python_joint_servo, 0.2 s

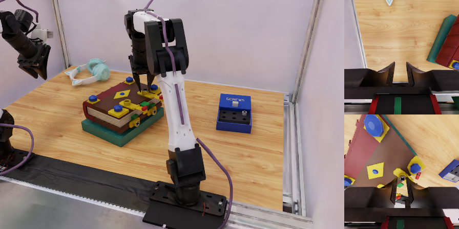R joints 38 120 116 -72 4 9, 340 -49 150, 23 10 -97, 48 -88 3, 27. L joints 6 63 59 -50 4 5, 263 324 181, 58 -1 -82, -1 -100 0, 35. Camera -556 -440 623, 81 26 -52, 30 -95 0
right.servo_j([0.668, 2.089, 2.021, -1.248, 0.063, 0.148])
right.gripper.move(0.027)
left.servo_j([0.106, 1.105, 1.035, -0.880, 0.062, 0.094])
left.gripper.move(0.035)

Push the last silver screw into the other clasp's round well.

right.servo_j([0.672, 2.124, 2.164, -1.367, 0.084, 0.150])
right.gripper.move(0.026)
left.gripper.move(0.036)
